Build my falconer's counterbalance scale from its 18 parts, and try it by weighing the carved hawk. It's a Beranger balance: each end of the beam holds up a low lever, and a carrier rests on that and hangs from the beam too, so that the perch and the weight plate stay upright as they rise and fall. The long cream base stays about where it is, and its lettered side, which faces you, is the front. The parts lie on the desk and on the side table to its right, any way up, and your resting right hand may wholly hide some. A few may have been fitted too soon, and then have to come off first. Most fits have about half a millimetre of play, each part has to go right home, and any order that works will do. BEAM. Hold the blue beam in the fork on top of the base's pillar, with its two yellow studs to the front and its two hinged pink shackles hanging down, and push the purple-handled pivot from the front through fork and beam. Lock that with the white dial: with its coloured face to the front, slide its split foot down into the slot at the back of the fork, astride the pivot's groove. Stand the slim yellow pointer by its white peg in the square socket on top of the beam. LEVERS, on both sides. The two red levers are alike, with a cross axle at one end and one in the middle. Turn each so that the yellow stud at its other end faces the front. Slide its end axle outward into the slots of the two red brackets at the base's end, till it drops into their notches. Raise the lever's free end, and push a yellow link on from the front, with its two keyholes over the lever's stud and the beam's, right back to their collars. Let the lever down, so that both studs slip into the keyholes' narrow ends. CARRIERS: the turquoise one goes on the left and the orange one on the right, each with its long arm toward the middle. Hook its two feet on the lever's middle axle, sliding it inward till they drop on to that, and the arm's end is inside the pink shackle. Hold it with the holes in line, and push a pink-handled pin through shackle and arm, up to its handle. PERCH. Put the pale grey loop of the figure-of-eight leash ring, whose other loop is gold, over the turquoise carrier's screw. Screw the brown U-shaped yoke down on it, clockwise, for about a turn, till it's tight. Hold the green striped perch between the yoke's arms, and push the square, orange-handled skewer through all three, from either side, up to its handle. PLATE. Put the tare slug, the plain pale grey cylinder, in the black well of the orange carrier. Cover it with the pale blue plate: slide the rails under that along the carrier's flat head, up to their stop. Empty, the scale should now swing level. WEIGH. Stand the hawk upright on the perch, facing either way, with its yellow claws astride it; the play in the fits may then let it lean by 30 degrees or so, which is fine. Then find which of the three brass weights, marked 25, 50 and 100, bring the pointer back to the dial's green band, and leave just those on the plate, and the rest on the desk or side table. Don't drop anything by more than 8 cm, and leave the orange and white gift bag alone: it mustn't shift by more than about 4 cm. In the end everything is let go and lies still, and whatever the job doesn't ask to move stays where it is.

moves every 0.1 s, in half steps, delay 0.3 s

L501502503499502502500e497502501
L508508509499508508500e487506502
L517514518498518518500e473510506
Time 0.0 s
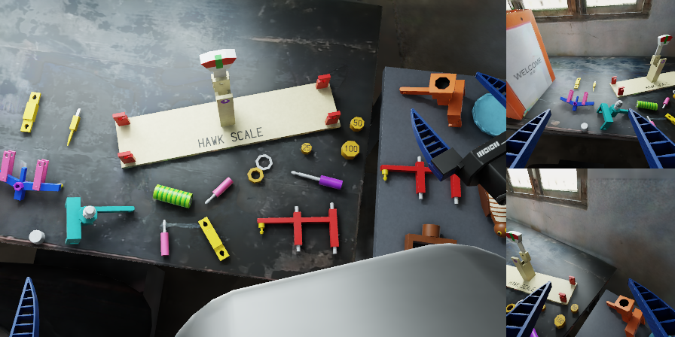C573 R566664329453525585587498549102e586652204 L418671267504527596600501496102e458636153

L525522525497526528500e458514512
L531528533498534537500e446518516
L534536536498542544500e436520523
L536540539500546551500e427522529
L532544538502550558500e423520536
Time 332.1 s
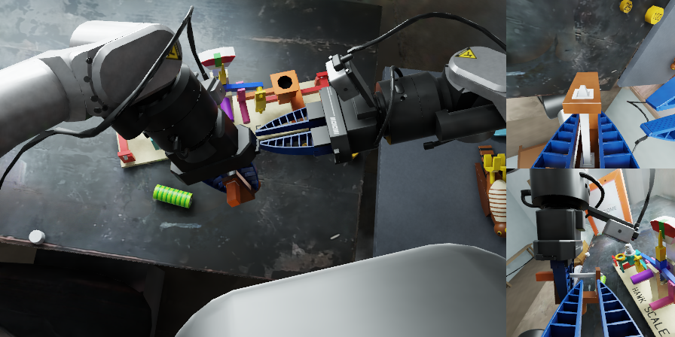C573 R503676316402515485492538592018e604628282 L499687300545584469589460522022e432599276

L427428564546562513490e487436487
L435432557540552513490e489446488
L459452537526534511490e491462489
L482478515509512505490e497484495
L497496501
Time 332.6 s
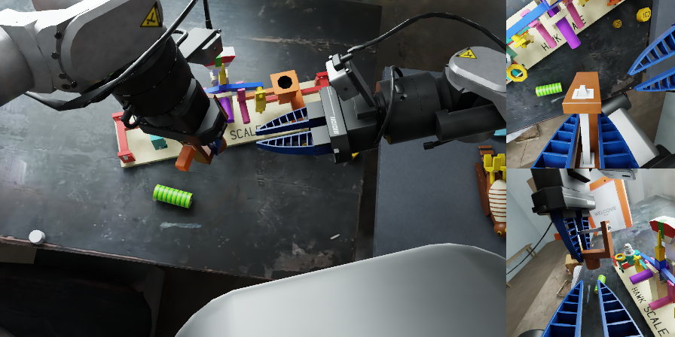C573 R503676317402515485492538592018e604628282 L485676311529594482590467473022e430589274

hold
hold
hold
L494508506503506503490e502502501
L472524527510518509490e510512508
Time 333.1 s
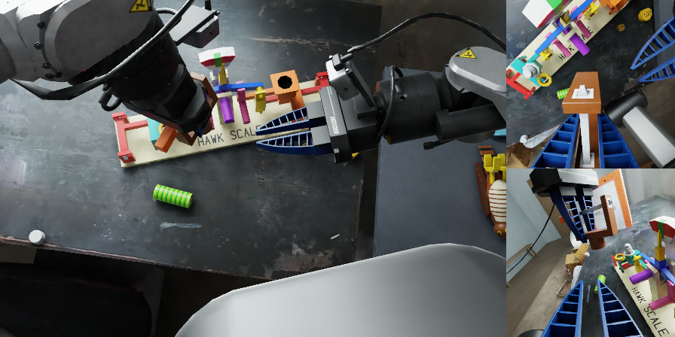C573 R503676317402515486492538592018e604628282 L480670316523597489587474457022e429585273

L447544548515532518490e519524512
L428554559515540524490e527532515
L425554558513542525490e530534516
L432544547509536524490e525528512
L453528527505522516490e517520507
L480512510502508507490e506508502
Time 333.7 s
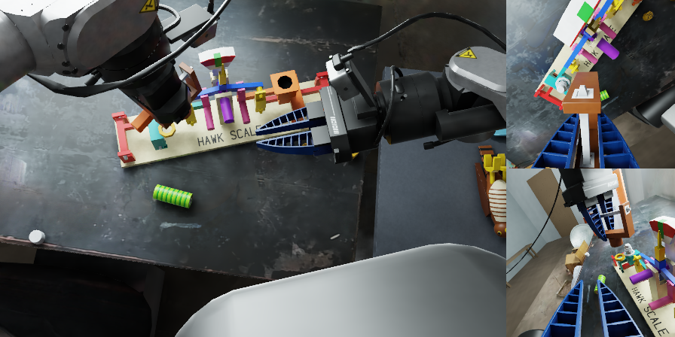C573 R503676317402515486492538592018e604628282 L469678327508600496574491434022e433589275

L493504502
hold
hold
hold
L500504500
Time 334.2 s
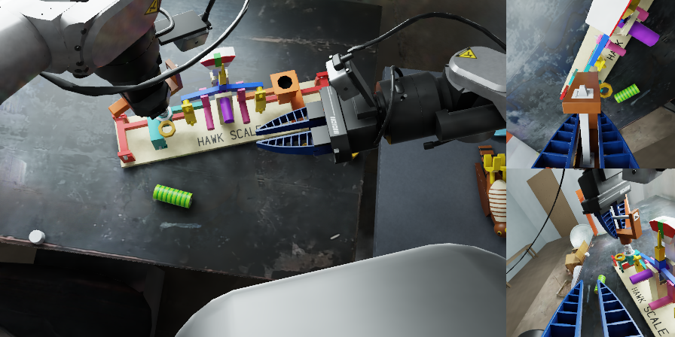C573 R503676317402515486492538592018e604628282 L462683332499600499565500424022e436593277

L500508500
L498510499
L498510499
L500510500
L500510500
L498510499
L498508499
L499506502
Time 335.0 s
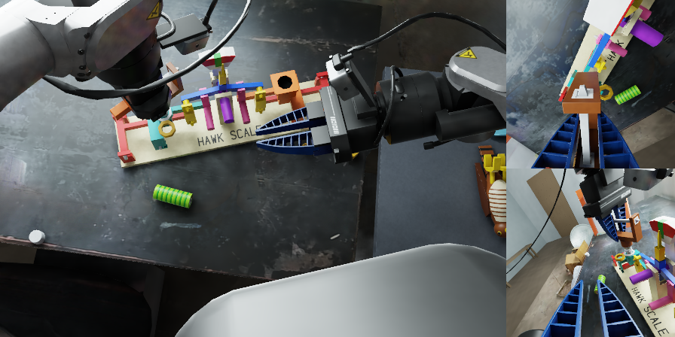C573 R503676317402515486492538592018e604628282 L462685331499600499565500424022e436594277

L501504503
L499504502
L496504499
L497504497
L499502496
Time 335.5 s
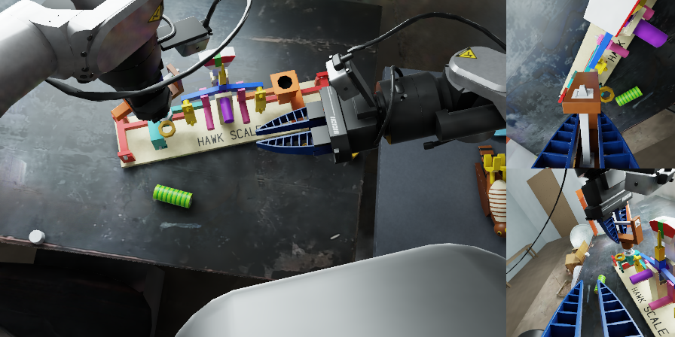C573 R503676317402515486492538592018e604628282 L461687332499600499565500424022e437595277

hold
L500502500
hold
L501502503
L501504503
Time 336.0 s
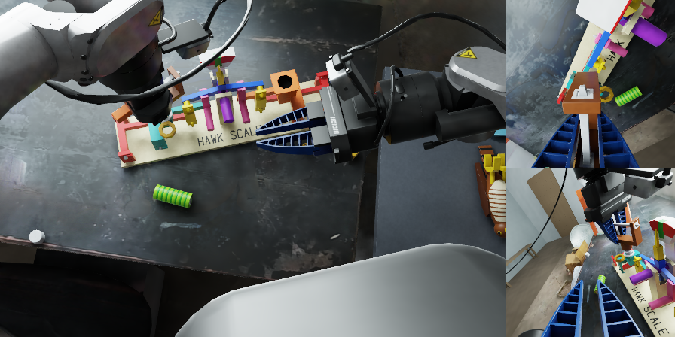C573 R503676317402515486492538592018e604628282 L462687331499600499565500424022e436595277

L499504502
L497502501
L496502501
L498506499
L498508499
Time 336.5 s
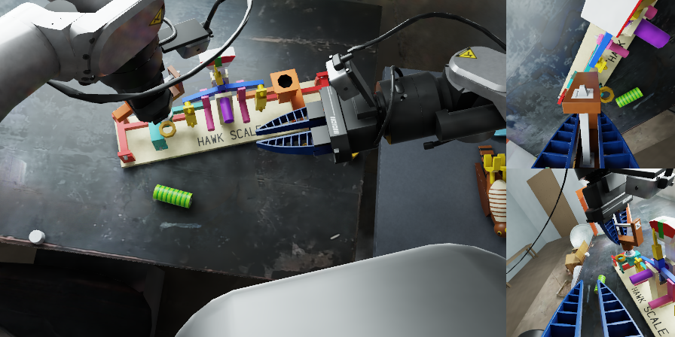C573 R503676317402515486492538592018e604628282 L461688332499600499565500424022e437595277

L498506499
L500506500
L500508500
L500508500
L500508500
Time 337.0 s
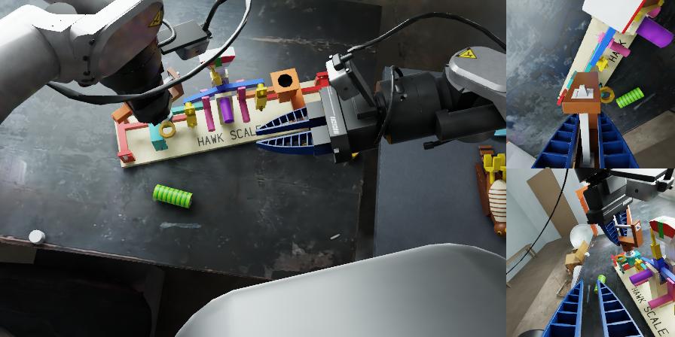C573 R503676317402515486492538592018e604628282 L461689332499600499565500424022e437596277

L500508500
L500506500
L500506500
L500508500e492510498
L500506500e492510498
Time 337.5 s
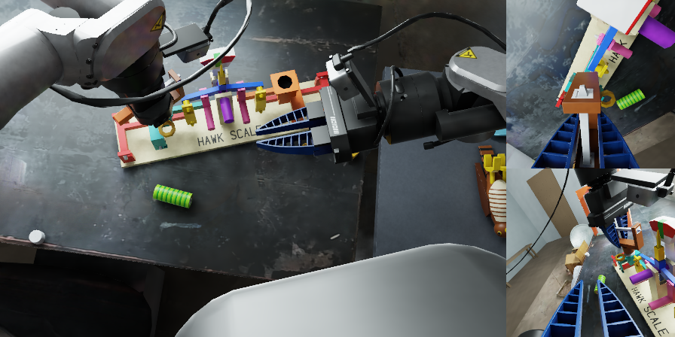C573 R503676317402515486492538592018e604628282 L461690332499600499565500424022e437597277

L501504498
hold
hold
hold
hold
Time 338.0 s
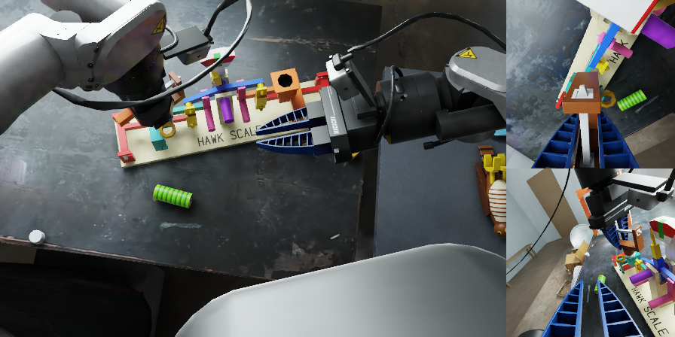C573 R503676317402515486492538592018e604628282 L461692332498600499565500424022e437599277

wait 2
L499500502501516498490
L499500504501532498490
L498500506500536500490
L498500506500534500490
L498500506500534500490
L498500506500534500490
L500500506500534500490
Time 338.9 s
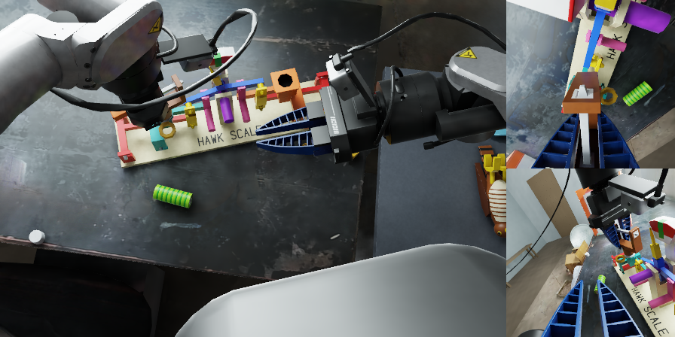C573 R503676317402515486492538592018e604628282 L461692332499600499550500413022e436599277

L500500506500536500490
L500500506500536500490
L500500506500534500490
L502500507500534500490
L502500507500536500490
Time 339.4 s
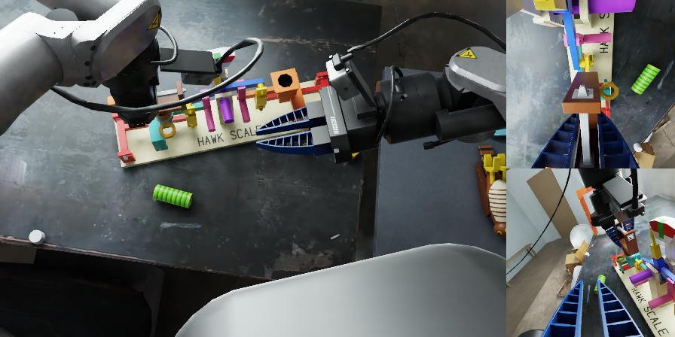C573 R503676317402515486492538592018e604628282 L460692334499600500517500401022e437600277

L502500507500536500490
L502500507500534500490
L502500507500534500490
L502500507500534500490
L503500503500520500490
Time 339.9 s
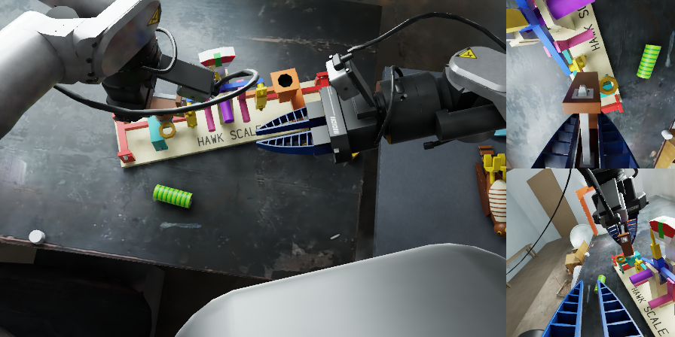C573 R503676317402515486492538592018e604628282 L460692336499600500484500401022e438601278

hold
hold
hold
L502500501500500500514
L502500501500500500510
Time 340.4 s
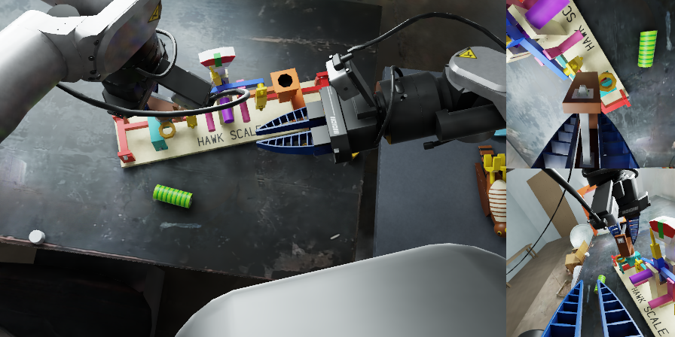C573 R503676317402515486492538592018e604628282 L460692337499600501467500406022e439602278

L500500500500500500508
hold
hold
hold
L500488500
L500476500
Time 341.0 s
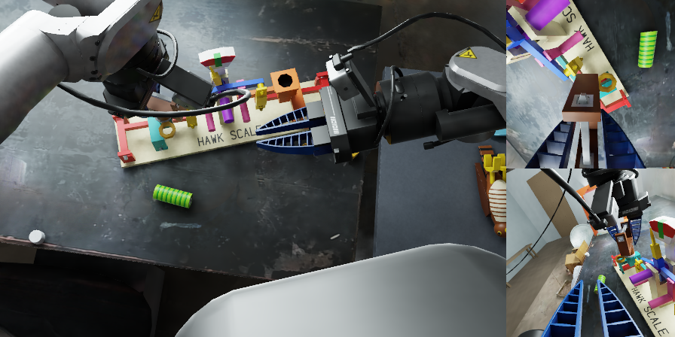C573 R503676317402515486492538592018e604628282 L461692337499600501466500406031e439602278

L501456503
L501444503
L501462503
L501486503
hold
hold
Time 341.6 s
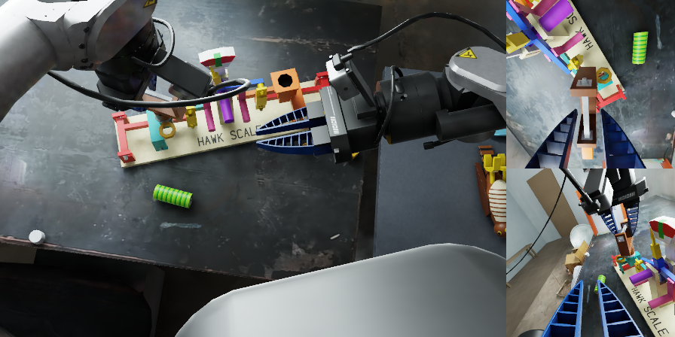C573 R503676317402515486492538592018e604628282 L460684336499600501466500406031e438597278

hold
L519462494499498497500
L538426487
L530440497
L510478501
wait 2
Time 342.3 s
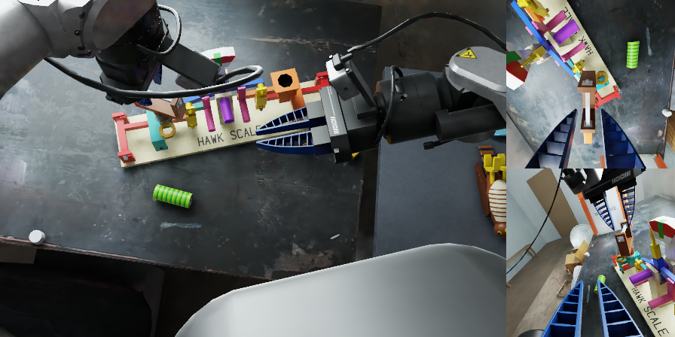C573 R503676317402515486492538592018e604628282 L465675335500600500467500405031e437593277

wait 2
L500500500500456500529
L500500500500412500529
L500500500500400500519
L502500501500402500500
L501500503500402500500
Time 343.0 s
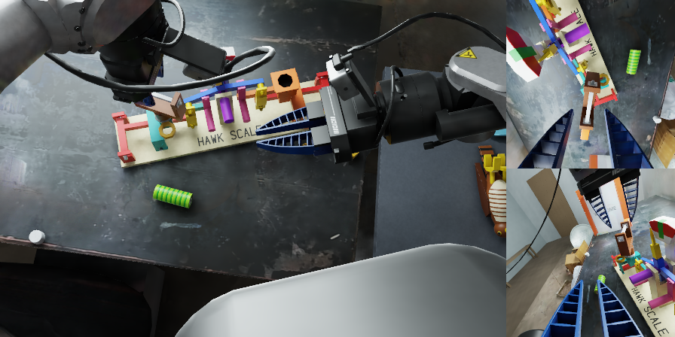C573 R503676317402515486492538592018e604628282 L465674335500600500490500401049e438591277

L501498503500400500500e515482501
L501498503500400500500e515482501
L499498504501400503500
L499500502502402501500
L501500503500402500500
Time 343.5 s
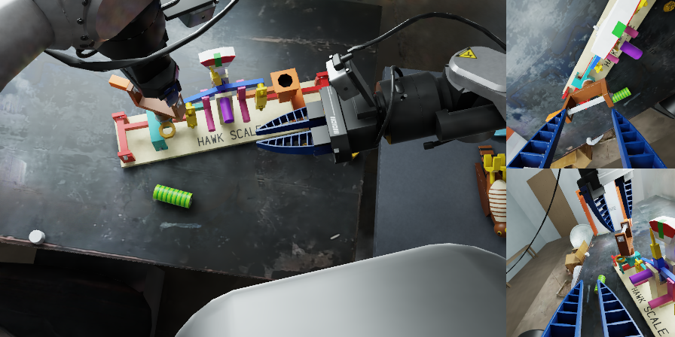C573 R503676317402515486492538592018e604628282 L466674334501600499568499427060e439589278

L499498502500400500500
L501498503499400502500
L501500503500446500500
L501500503502488501500
hold
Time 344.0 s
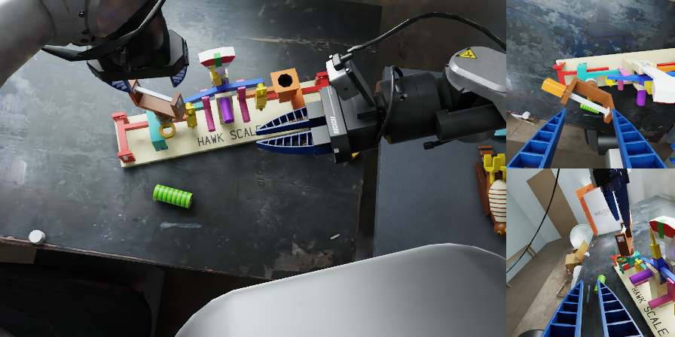C573 R503676317402515486492538592018e604628282 L465674335500600500597500523060e441587278

hold
hold
hold
L499506502
L501512503
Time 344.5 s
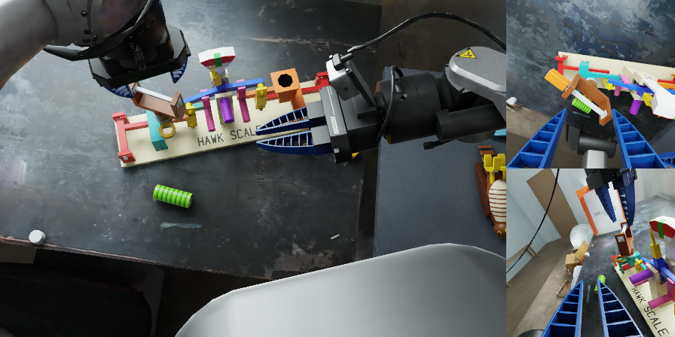C573 R503676317402515486492538592018e604628282 L465674334500600500593500537060e442586278

L503516499
L503516499
L501514498
L501512498
L501512498e497520501
L503512499e497520501
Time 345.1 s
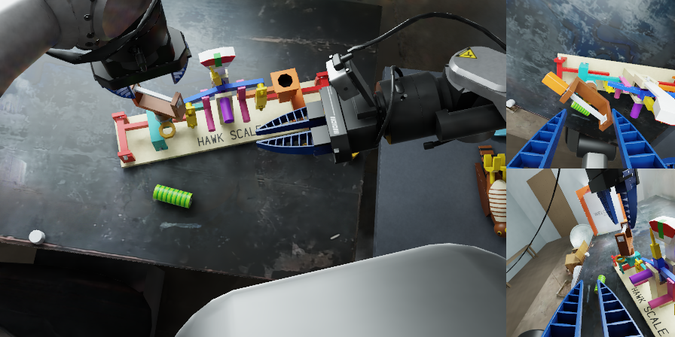C573 R503676317402515486492538592018e604628282 L465676335500600500593500537060e442588278

L506512496
L503510499
L503510499
L503510499
L503512499
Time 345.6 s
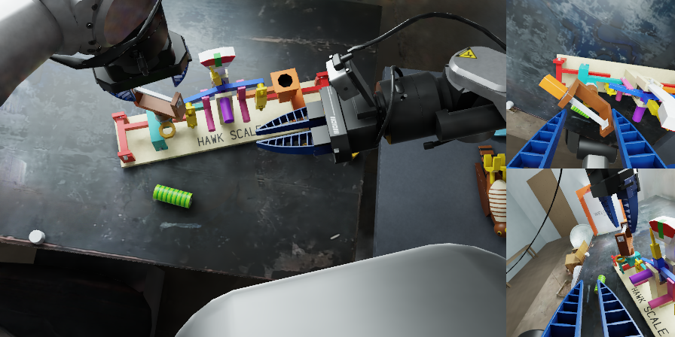C573 R503676317402515486492538592018e604628282 L465679335500600500593500537060e441590278

L503512499
L503512499
L501512498
L501508498
L501506498
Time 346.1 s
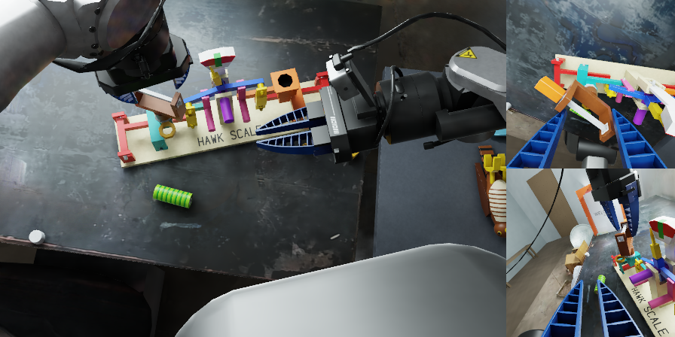C573 R503676317402515486492538592018e604628282 L465681335500600500593500537060e441591278

L503504499
L503502499
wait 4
L501502498498530499500
L501502498498562499500
L503500499500570500500
L502498501500570500500
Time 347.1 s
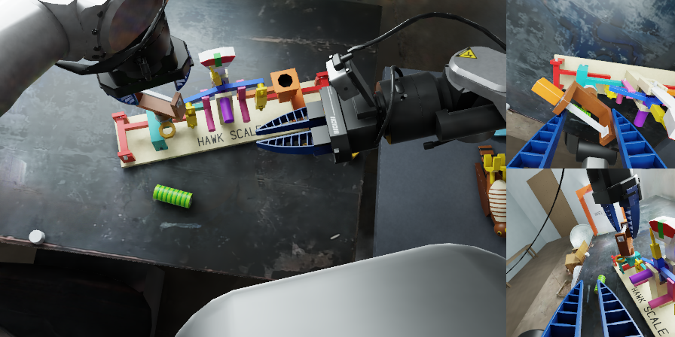C573 R503676317402515486492538592018e604628282 L465682335500600500593500537060e442592278

L502498501500570500500
L500500500500570500500
L501500498501570498500
L499500497501570498500
L500498500500570500500
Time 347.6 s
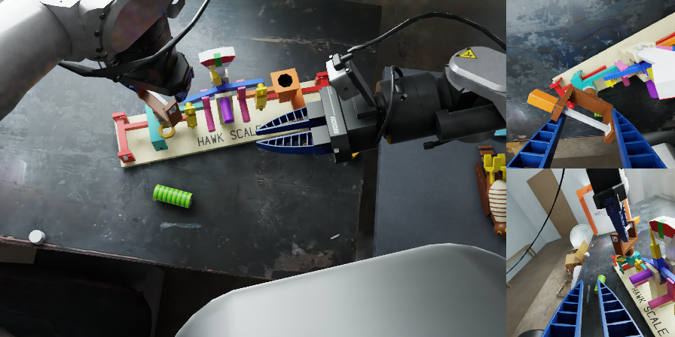C573 R503676317402515486492538592018e604628282 L465682335500600500597500475060e442593278

L502498501500570500500
L502500501500570500500
L500500500500570500500
L498498499498568499500
L498498499498568499500
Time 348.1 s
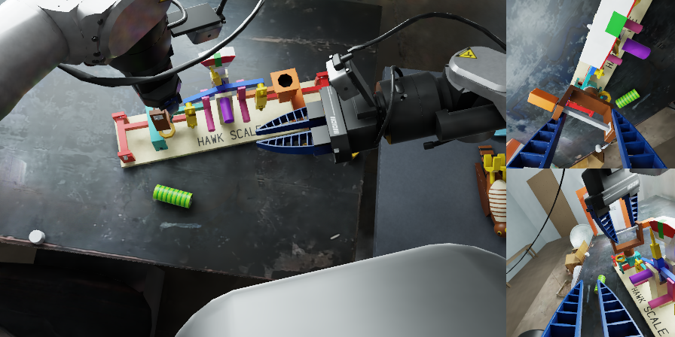C573 R503676317402515486492538592018e604628282 L466682335500600500555500416060e440594278

L500500500501570498500
L503500499501570498500
L500498500500570500500e500492500
L499498502500570500500e502490501
L499498504502570501500
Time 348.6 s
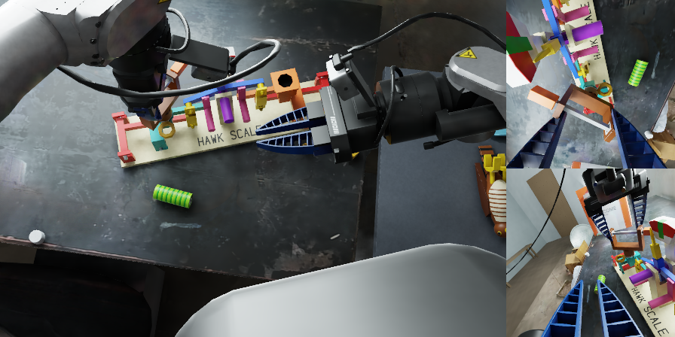C573 R503676317402515486492538592018e604628282 L466682335500600499498499400060e439595278

L501498503502570501500
L502498501501570498500
L500498500501568498500
L498500499500538500500
L500498500500510500500
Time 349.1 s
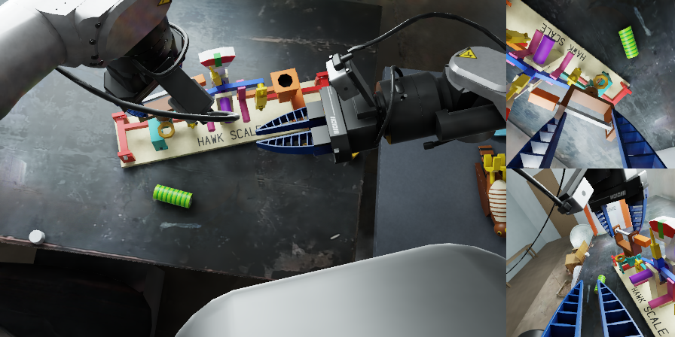C573 R503676317402515486492538592018e604628282 L466682335500600500431500427060e439594278

hold
hold
L500500500500504500500
L500500500500508500500
L500500500500510500500
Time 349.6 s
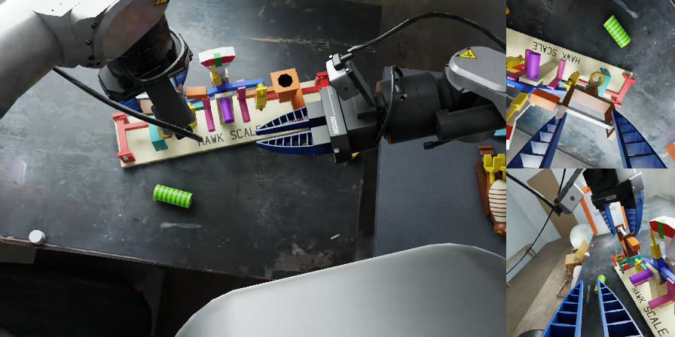C573 R503676317402515486492538592018e604628282 L466682335500600500416500445060e438595278

L500500500500512500500
L500500500500512500500
L500500500500512500500
L500500500500512500500
L500500500500512500500e504490501
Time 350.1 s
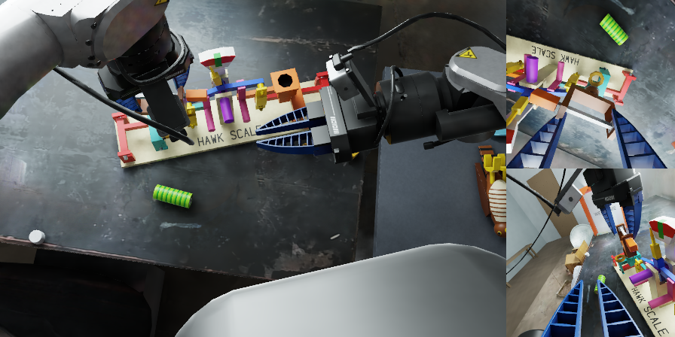C573 R503676317402515486492538592018e604628282 L466682335500600500412500452060e438595278

L500498500500512500500e506488502
L497496501500510500500
L499498502500510500500
L499500502500512500500
L500500500500512500500
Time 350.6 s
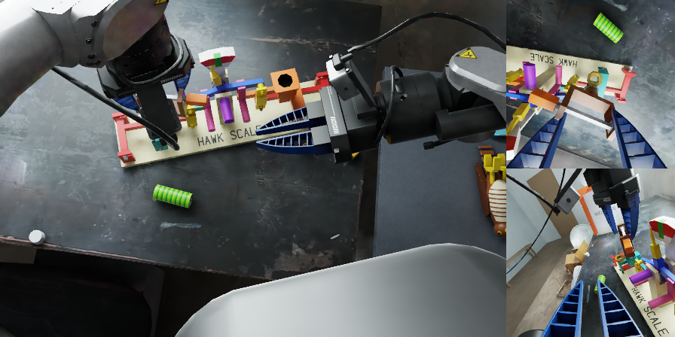C573 R503676317402515486492538592018e604628282 L466682335500600500408500462060e439594278

L501500498500512500500
L500500500500512500500
L500500500500500500500
L500500500500500500500
hold
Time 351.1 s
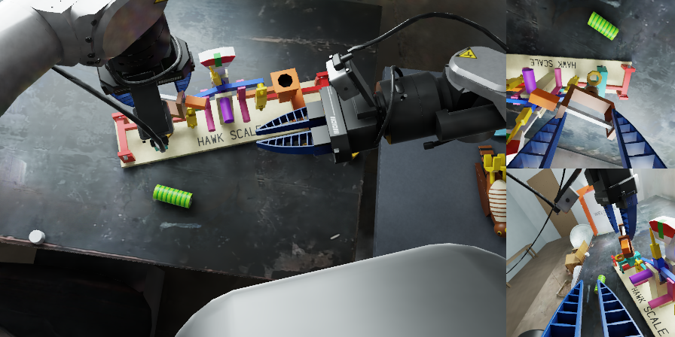C573 R503676317402515486492538592018e604628282 L466682335500600500404500471060e439594278

hold
L500498500500486500500
L500498500500472500500
L500484500500474500500
L500470500500480500500
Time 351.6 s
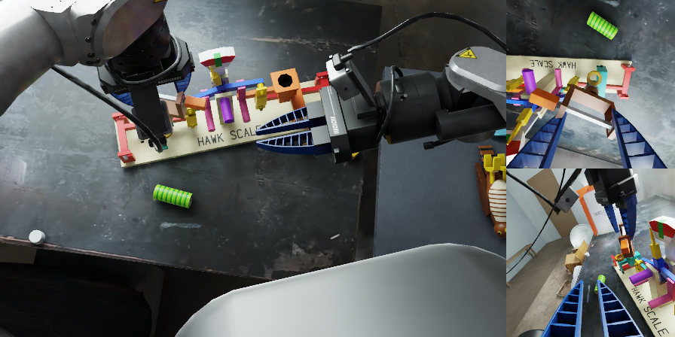C573 R503676317402515486492538592018e604628282 L466682335500600500405500470060e439594278

L499456502500484500500
L499448502502488501500
L501464504502494501500
L501486503
hold
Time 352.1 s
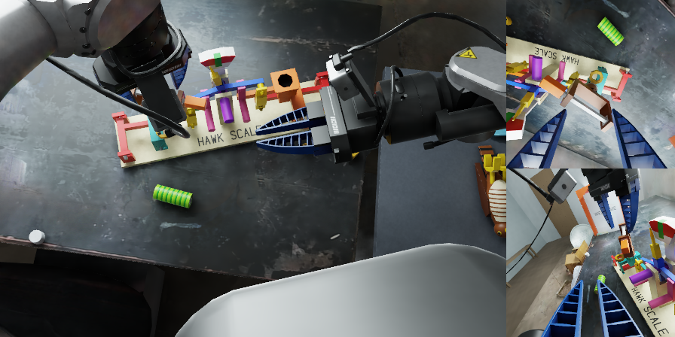C573 R503676317402515486492538592018e604628282 L466676335500600499413499451060e439591278

hold
hold
L501500490498500499500e492500498
L499502464494502498500e473498491
L494504435490502499500e451494482
L490500415488502498500e438494476
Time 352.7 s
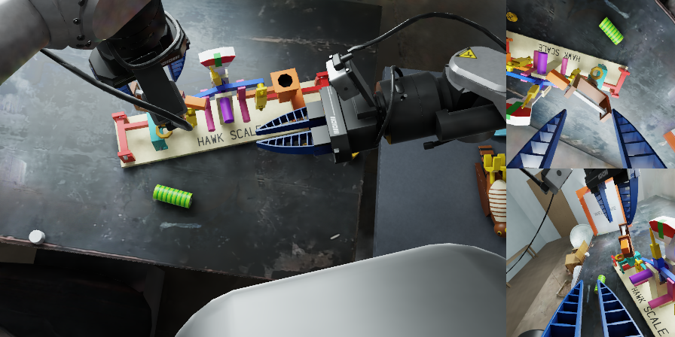C573 R503676317402515486492538592018e604628282 L466673335500600500413500450060e437588277

L491496411490504499500e436494471
L489492425494504500500e444496471
L493494451e464498480
L496496480e484498491
L499498496
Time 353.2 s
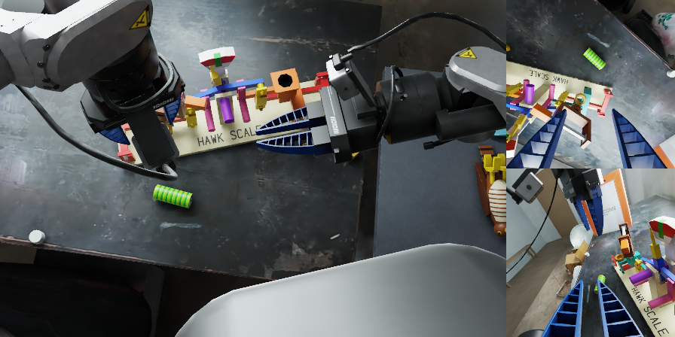C573 R503676317402515486492538592018e604628282 L465673319500600492413496451060e427587273

hold
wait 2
L500508500501496498500e496508499
L504532499499484496500e490532499
L508566496497468491500e482562496
L514592490494452485500e478586491
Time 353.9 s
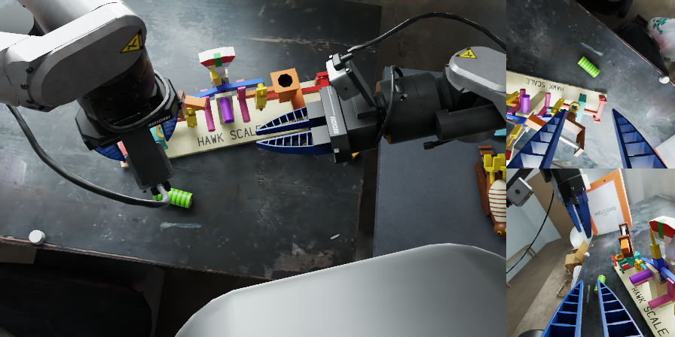C573 R503676317402515486492538592018e604628282 L464673313500600491412496452060e422588270

L512606483493442483500e473602481
L509612478490436484500e472608470
L505608472488436486500e476604463
L501596471489442488500e480592458
L498576474490452491500e485572462
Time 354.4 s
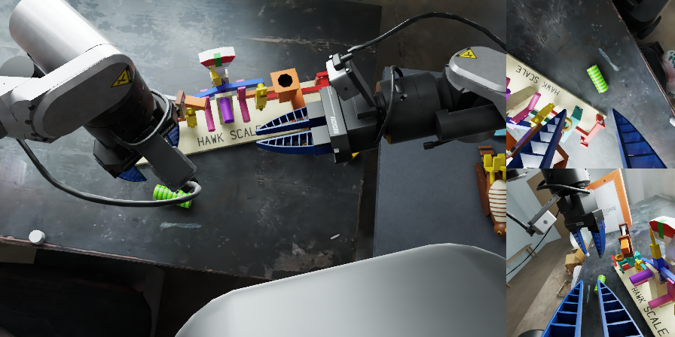C573 R503676317402515486492538592018e604628282 L466689312512599491433501426060e418603268

L499548483494470494500e492544474
L500520494499488497500e495518488
L503504499
hold
hold
